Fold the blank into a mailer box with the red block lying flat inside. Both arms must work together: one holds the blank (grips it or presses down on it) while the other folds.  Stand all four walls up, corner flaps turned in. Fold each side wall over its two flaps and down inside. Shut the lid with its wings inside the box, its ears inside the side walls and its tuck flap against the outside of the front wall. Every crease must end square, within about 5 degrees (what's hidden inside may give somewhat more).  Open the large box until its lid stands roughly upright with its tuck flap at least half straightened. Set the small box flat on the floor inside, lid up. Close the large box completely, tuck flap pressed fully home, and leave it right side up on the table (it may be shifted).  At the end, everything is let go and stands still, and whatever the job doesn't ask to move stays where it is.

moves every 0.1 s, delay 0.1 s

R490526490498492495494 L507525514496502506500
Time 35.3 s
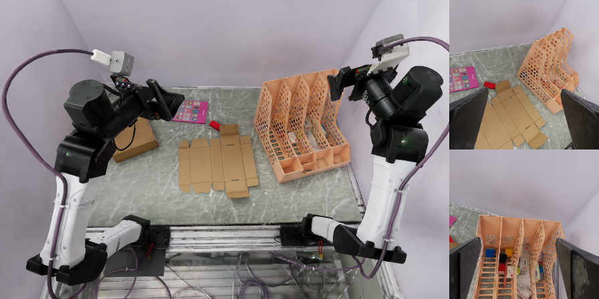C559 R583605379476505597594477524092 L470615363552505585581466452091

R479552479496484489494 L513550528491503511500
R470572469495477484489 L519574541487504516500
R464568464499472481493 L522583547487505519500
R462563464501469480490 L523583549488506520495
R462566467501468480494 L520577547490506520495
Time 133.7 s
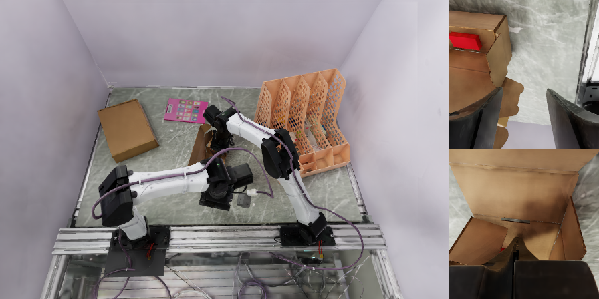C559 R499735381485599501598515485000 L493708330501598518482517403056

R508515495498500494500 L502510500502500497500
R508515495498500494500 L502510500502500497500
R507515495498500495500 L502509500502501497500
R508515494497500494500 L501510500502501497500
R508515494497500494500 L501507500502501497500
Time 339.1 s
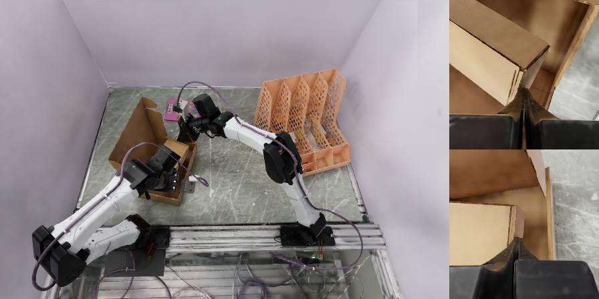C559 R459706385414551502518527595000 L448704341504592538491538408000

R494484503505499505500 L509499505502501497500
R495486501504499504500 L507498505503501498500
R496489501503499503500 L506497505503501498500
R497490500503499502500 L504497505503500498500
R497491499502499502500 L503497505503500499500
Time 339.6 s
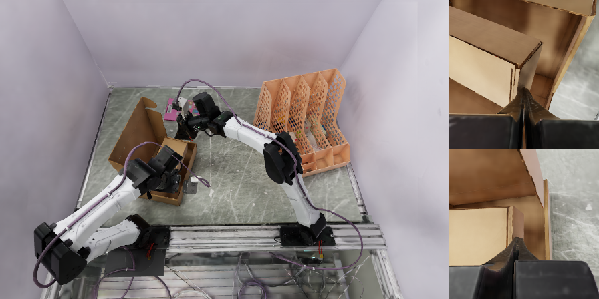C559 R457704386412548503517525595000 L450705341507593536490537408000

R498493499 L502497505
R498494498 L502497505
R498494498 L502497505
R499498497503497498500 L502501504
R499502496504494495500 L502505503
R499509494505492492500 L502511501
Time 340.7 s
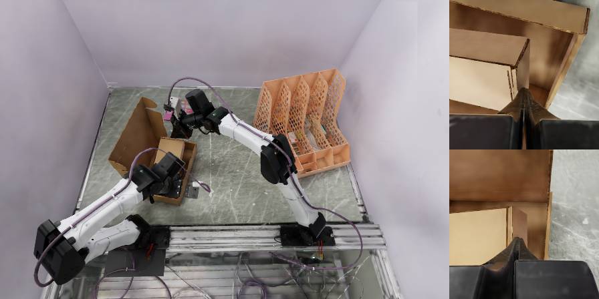C559 R454702385415552499507514599000 L452713340508593536489536407000

R513548495500494486500 L500517503503498500500
R511542497500495488500 L500515504504498500500
R510536498500497490500 L500510505504498500500
R510533499499498492500 L500507505504498500500
R510531499499499493500 L500505505504498500500
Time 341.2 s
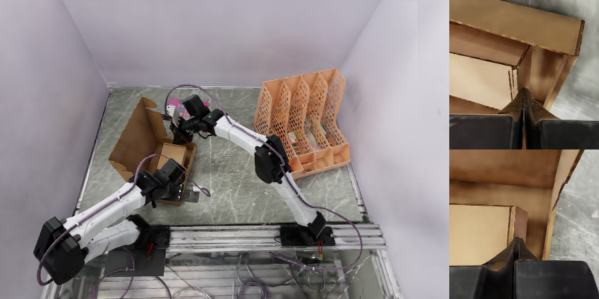C559 R454712384420559494502512599000 L452721339508593535489536407000

R509531499498500494500 L499506505503498500500
R509532499498500494500 L499504504503498501500
R509535499498500494500 L498504504503498501500
R510538498497500494500 L497504503503498501500
R510540498497500493500 L497506503503498501500
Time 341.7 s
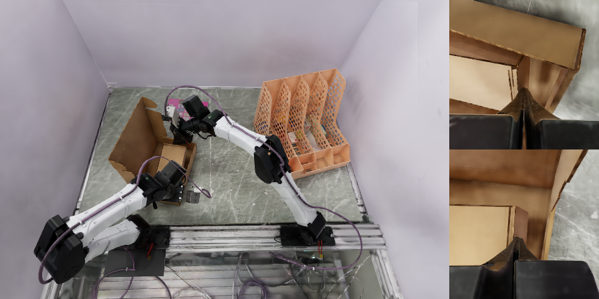C559 R454713384420559495501510599000 L452724339509593536490537408000

R510537498497500493500 L497503503502498501500
R510533498498500494500 L497500504502498501500
R510531498498500494500 L497498504502498502500
R510530498497500494500 L498497503502499502500
R511528497497500493500 L498497503
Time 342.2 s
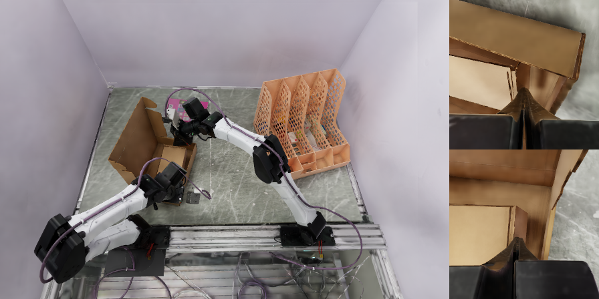C559 R454715384420560495501510600000 L452726339509593537490537408000

R511527497497500493500 L497497503502498501500
R510526497497500494500 L497497503502498501500
R509523497496501494500 L497497502
R508518496496500496500 L497497502
R507514496496500496500 L497497502
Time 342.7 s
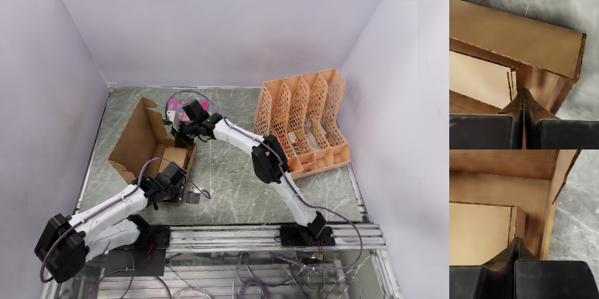C559 R455719385421562495501509600000 L452726340509593537490538408000

R507512496496500497500 L497497502
R506512496496500497500 L497497502
R506512496496500497500 L497497502
R506511496496500497500 L497497502
R506510496496500497500 L497497502
R506510496496500497500 L497497502
R506510496496500497500 L497497502
R507513496496500497500 L497497502
R508515496496500497500 L497497502
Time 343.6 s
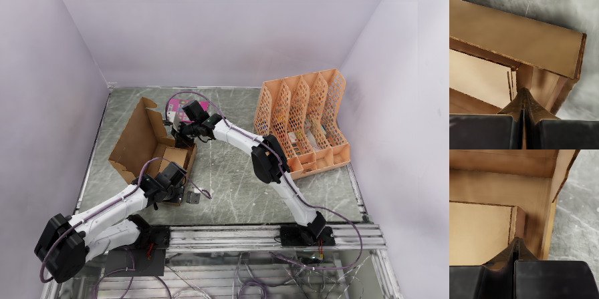C559 R455720385422562495502509600000 L452726340509593537490538408000

R509518496497500497500 L497497502
R509518496497500498500 L498497502
R508515496497500498500 L498497502
R508510496496500498500 L498498501
R508506495496500497500 L498498501
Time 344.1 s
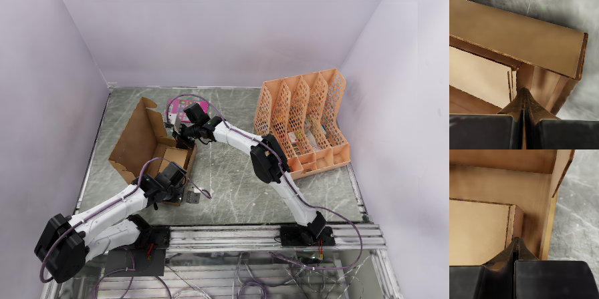C559 R456723385421562496501509600000 L452726340509592537491538408000

R508506495496500497500 L498498501
R508506495496500497500 L498498501
R508506495496500497500 L498498501
R508506495496500497500 L498498501
R508506495496500497500 L498498501
R508503497496500497500 L498497498
R509501499496500497500 L497497496
R509497500496500497500 L496495493
R509493502496500497500 L496495491
R508484504496501499500 L495491491
R506477507497502502500 L494488491
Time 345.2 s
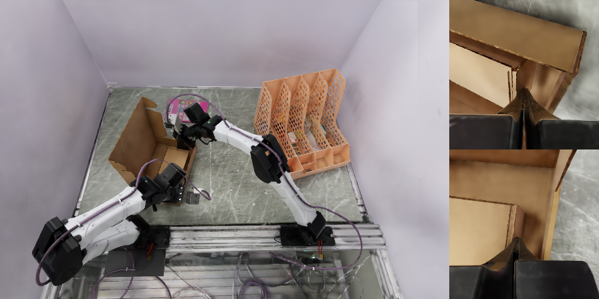C559 R457724384423564494502511599000 L452725339510592539491540409000

R505467510497505506500 L493479488498499503500
R505456513496507510500 L493469486498499503500
R512443515496510513500 L492461481497499503500
R519431516497513515500 L488459477496498503500
R515432517501511514500 L486474477495498504500
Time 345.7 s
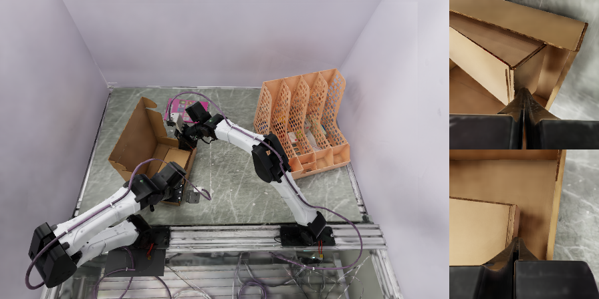C559 R460722383424564492507521598000 L454714339512589544491545411000

R515426522504512515500 L482481474493498506500
R518429525504512514500 L480484472491498507500
R519446524504511511500 L481488474490498507500
R515456528505510509500 L482494477491498507500
R510464529508508507500 L480505479490498508500
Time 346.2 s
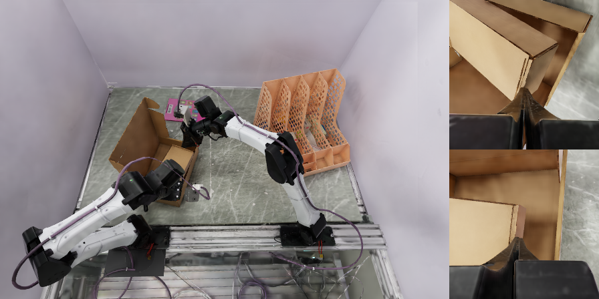C559 R464709380418557493511529595000 L455702337515587547492548413000

R510471531509508506500 L480509478489498509500
R510473532509508505500 L481509479489498508500
R511473532510508505500 L482509479490498507500
R509474529509507505500 L483507481491499507500
R507478524508506504500 L486506483492500506500
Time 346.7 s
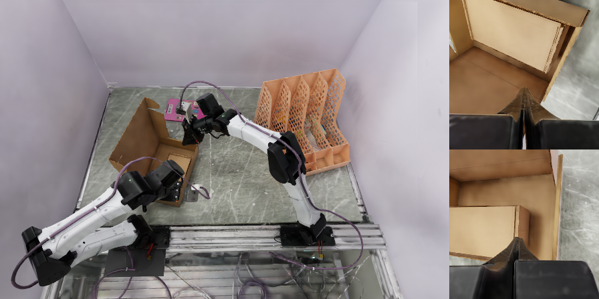C559 R465705383416555495513528595000 L453702335512588545493546412000

R502486514506504502500 L488506486493500505500
R499498505503502500500 L491504489494501504500
R497505499 L493503492496501503500
R497507497 L496502495497501502500
R497506496 L498501498
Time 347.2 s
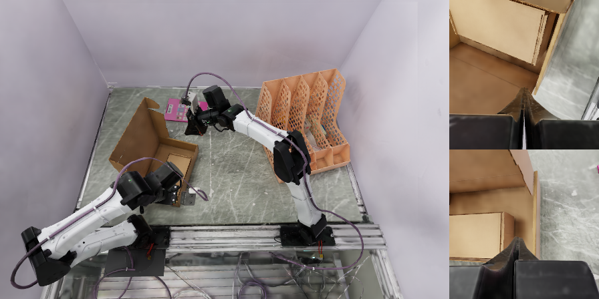C559 R467699389414552504518522596000 L450704331508591540491540409000

R498506496
R499506497
R500506499 L501499502
R501506499 L501499502
R501505499 L501499502
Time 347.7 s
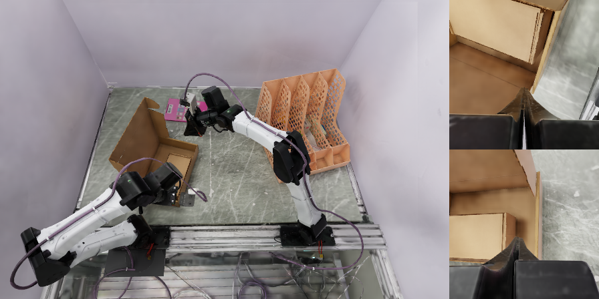C559 R467699388414552503517522596000 L450704331508592539491540409000

R501506499
R501505499
R501505499
R500505500
R500504500
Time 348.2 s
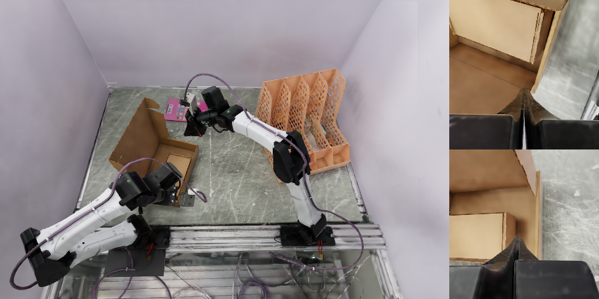C559 R467699388415552503517522596000 L450704331508592539490540409000

R500504500
R500504500
R516502498502500503500 L504488502502487490500
R533500496505500507500 L506476503504474481500
R547494494508501511500 L508465504505463472500
R549467502514501517500 L508463502505457468500
R544445510521500523500 L507465500503455467500
R539442509523498524500 L507466499503454466500
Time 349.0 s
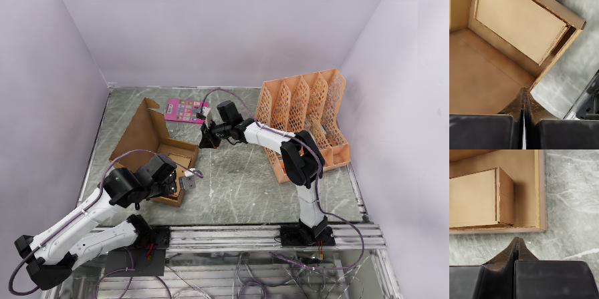C559 R483711383415552504521527594000 L452693333517585549528544414000

R540451504522497522500 L506466499502453466500
R541461501521497520500 L504467500502452466500
R527467501517497515500 L502466501502451466500
R512468502515497512500 L502465503502451466500
R499468504513496508500 L496459508507460470514
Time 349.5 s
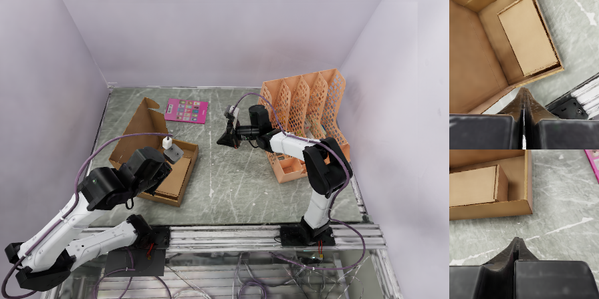C559 R500705384407535512519518596000 L455679333523574563577526442000

R496473500510496506500 L491454514511468475513
R498477500508497504500 L483447522517479482533
R498478500507498504500 L478440527522487486522
R499481500506498503500 L469444530523493490525
R499487500504499502500 L469451529522500493511
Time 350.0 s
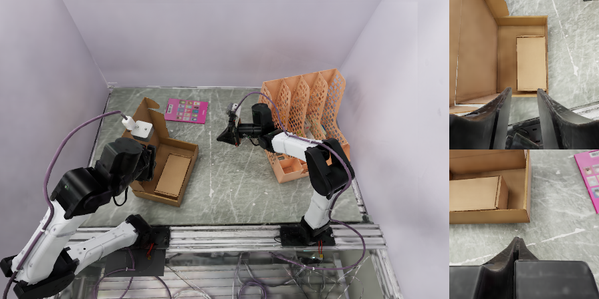C559 R500700385405529512516513598000 L451661337517557580597503477033

R499495501 L466468526516507495507
L469481524512515497500
R500502501 L472488524509522497500
R500502501 L471492526509525496500
R500502501 L486505524505524496500
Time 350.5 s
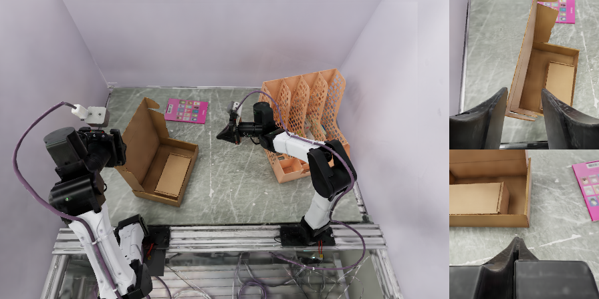C559 R499697384404527512515509599000 L426651345502543590600500498043

R500502501 L507517519503523497500
R500502501 L528524514501521500500
R500502501 L524526509500513502500
L513526511498507502500
L504531514496502502500
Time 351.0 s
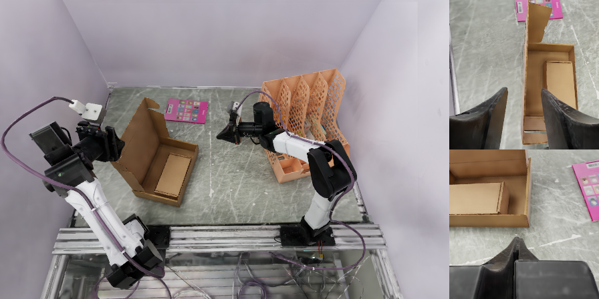C559 R499697384404527512515509599000 L425658351520544587598497479043

L499524512496500501500
L498517509497498500500
L497507506
L499506505
L500506503
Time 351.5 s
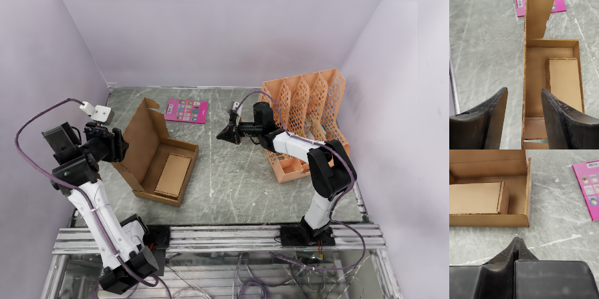C559 R500697384404527512515509598000 L425663354519547586598500478043

L501507503
L502506502
L502504501
L501501501
hold
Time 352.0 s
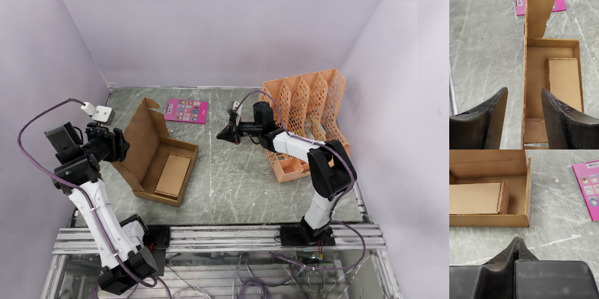C559 R499696384404527512515509598000 L426665355520548586598498478043

hold
hold
hold
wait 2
L514501496501501507500
L528503492501500513500
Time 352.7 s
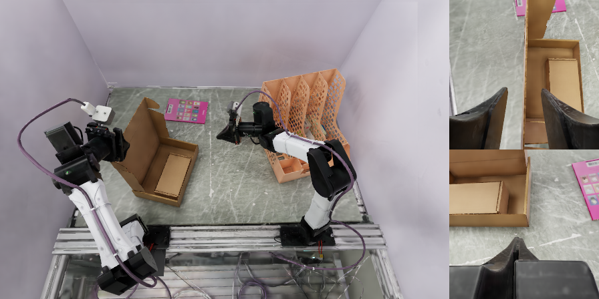C559 R499697385405527512515509598000 L426665355520548586598498478043

L530504491501500514500
L526502489503495516500
L518505493503489517500
L513510498501488515500
L511512498501485515500
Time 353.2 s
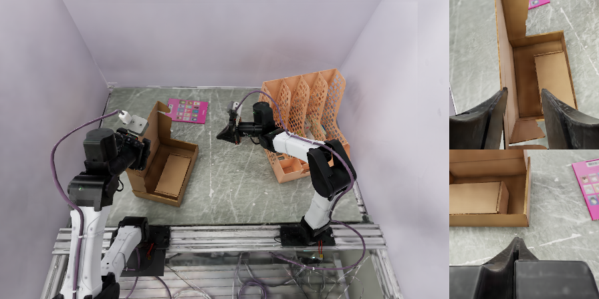C559 R499697385405527512515509598000 L443666350523549584593514467043

L502508501504480514500
L505508500505482513500
L497506503504483510500
L492507504503483509500
L491506502502485508500
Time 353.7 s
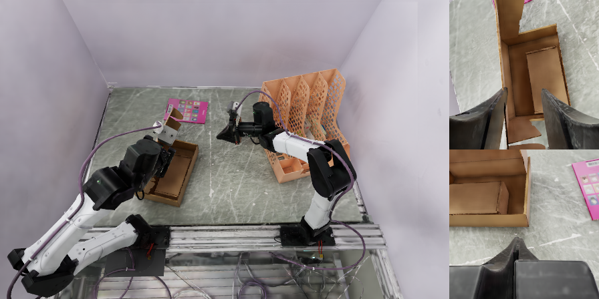C559 R499697385405527512515509598000 L455670348514551585590529468043

L497508499501489508500
L498509498500492508500
L495507499500492507500
L495506498500492507500
L495506498500493507500
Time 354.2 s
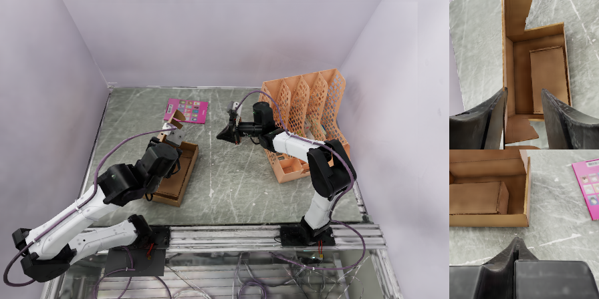C559 R499697385405527512515509598000 L457672348506551586590534474043

L496505498500494507500
L495503499501494506500
L493500499502495505500
L491499500502495504500
L490498500502495504500
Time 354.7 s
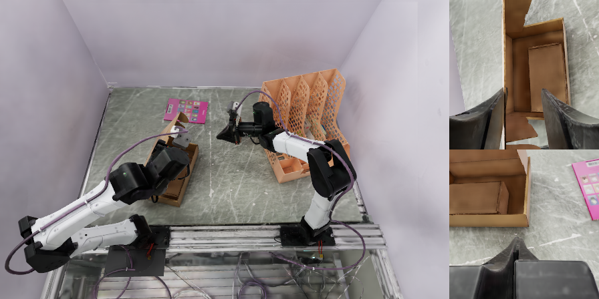C559 R499697385405527512515509598000 L460675348502552585589537475043

L490499500501496504500
L490499500501496504500
L490498500501496504500
L491498500501497503500
L494498500501498502500
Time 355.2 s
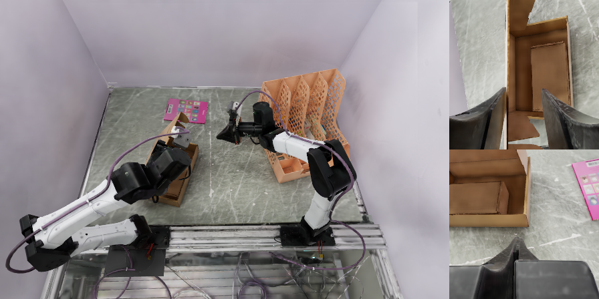C559 R499697385405527512515509598000 L459675348499552585589539477043

L497498501
L499498501
hold
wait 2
L512509498499499504505
L522518495498498509505
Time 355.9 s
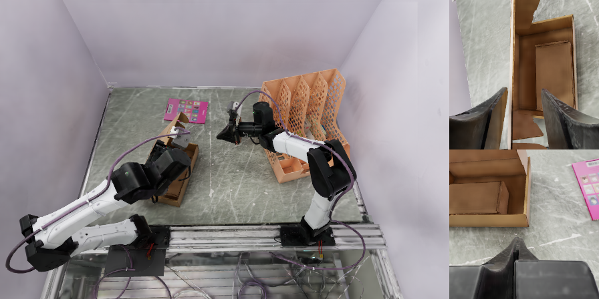C559 R499697385405527512515509598000 L458675347496551586589541479044

L523519494498498509500
L524527494498496511505
L519527494500494510500
L514519494502495507500
L515524494502495509500
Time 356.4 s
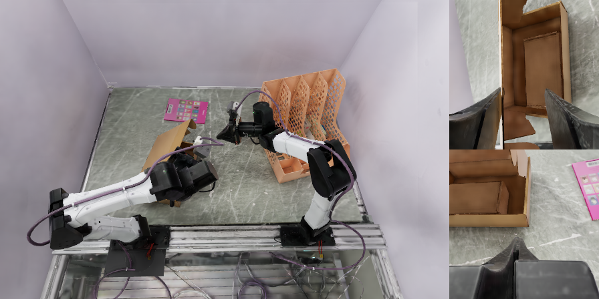C559 R499697385405527512515509598000 L468685346488554583582553477052

L515527495502494510500
L512523496502495509500
L512527496502496510506
L510524496503496509506
L509521497504497509500
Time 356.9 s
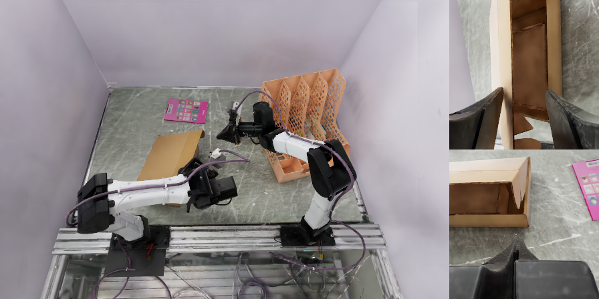C559 R499697385405527512515509598000 L475697344477553582575563480055

L507521497503497509500
L504516498503497507500
L502512499503498506500
L501507499503499505500
L500505499503499505500
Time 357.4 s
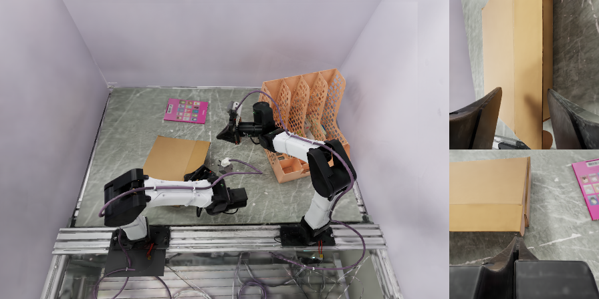C559 R499697385405527512515509598000 L479706343470550581569571483057

L499504499502499505500
L499505499502499506500
L498505499501500506500
L498504499502500506500
L499504499502500506500
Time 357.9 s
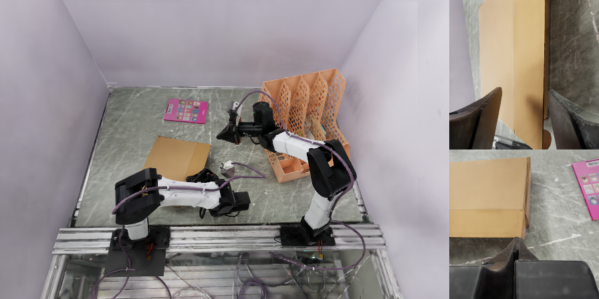C559 R499697385405527512515509598000 L480710343467548581567573484057

L498502499502500506500
L498500499501500505500
L496496499501501504500
L496495499501501504500
L496495499501501504500
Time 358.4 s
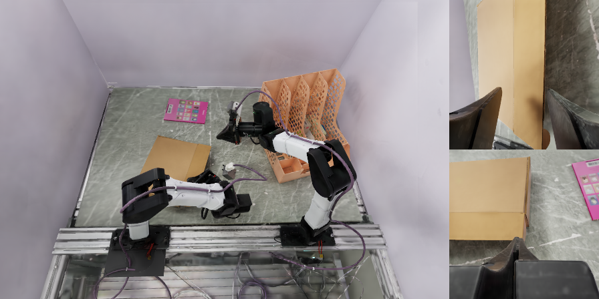C559 R499697385405527512515509598000 L481712343465547581565574485057

L496495499501501504500
L496495500501501504500
L496496500500500503500
L497497500
L498498500
hold
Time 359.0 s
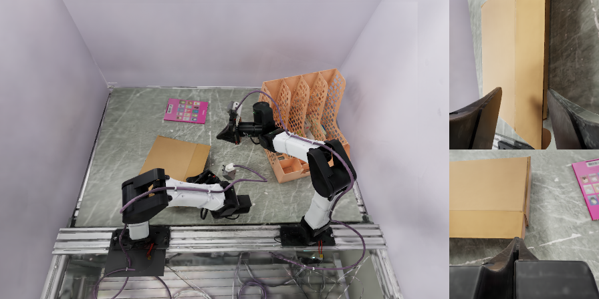C559 R499697385405527512515509598000 L480711343465545582563576485057

hold
hold
hold
L513504496500501500500
L525507492
L524493489497500492500
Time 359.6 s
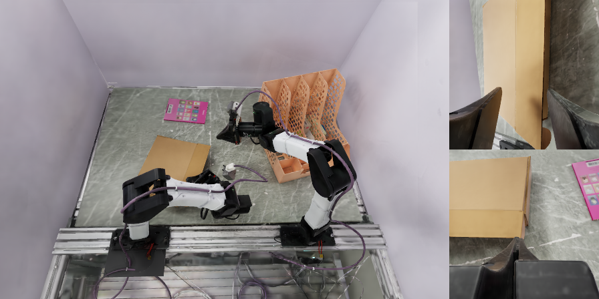C559 R499697385405527512515509598000 L481711342464545582562577485057

L515479486493498485500
L500466487490495478500
L496462487487494474500
L487473493483499475494
L480487499480504479494
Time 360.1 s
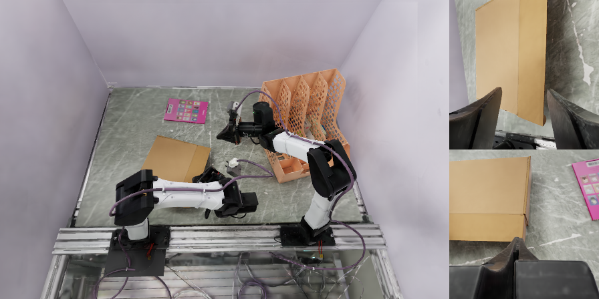C559 R499697385405527512515509598000 L486701340473554580576563483057

L474503506479511482488
L476513509479515482492
L482518512480519481487
L489517515481522479492
L494515516482525477487
